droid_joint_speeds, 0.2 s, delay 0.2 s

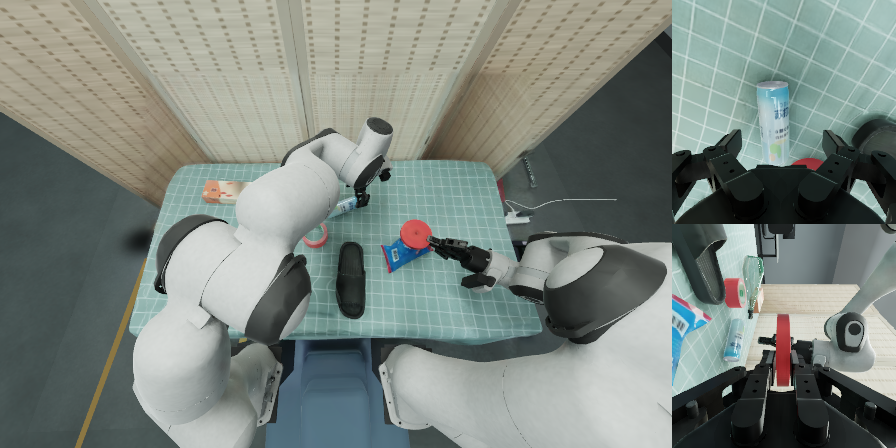R joints -33 18 -17 -144 69 78 61, 374 -314 195, 43 90 0, 0 0 100, 15. L joints -33 34 1 -94 6 121 -10, 575 -79 127, -3 14 -99, -94 -35 -2, 85. Camera 150 -21 876, 38 1 -92, 1 -100 -1

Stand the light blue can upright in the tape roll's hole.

[0.00, 0.00, 0.00, 0.00, 0.00, 0.00, 0.00, 1.00, -0.01, 0.01, 0.00, 0.02, 0.02, -0.03, -0.01, 0.00]
